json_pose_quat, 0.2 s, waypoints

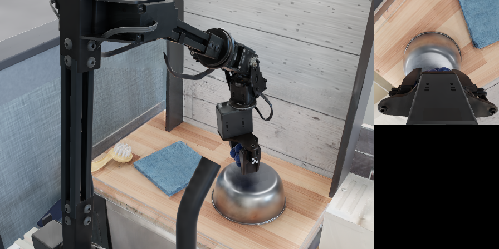R 319 -13 83, 8 -7 -99, 63 78 0, 41. Camera -194 -283 522, 67 50 -55, 60 -80 0
{"arm": {"position": [0.319, -0.013, 0.083], "rotation": [0.051, 0.331, 0.942, -0.020], "gripper": 0.041}}

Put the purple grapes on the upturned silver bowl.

{"arm": {"position": [0.318, -0.020, 0.079], "rotation": [0.048, 0.330, 0.942, -0.020], "gripper": 0.000}}
